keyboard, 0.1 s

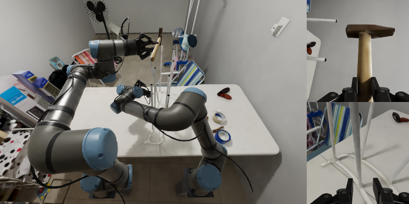R -30 793 738, 68 58 45, 62 -13 -77, 35. L 9 324 652, 92 12 38, 8 -99 13, 24. Camera 970, -1 78 63, 100 1 0

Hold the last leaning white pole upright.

R> d2 w3 L> a1 w2 e1 x24
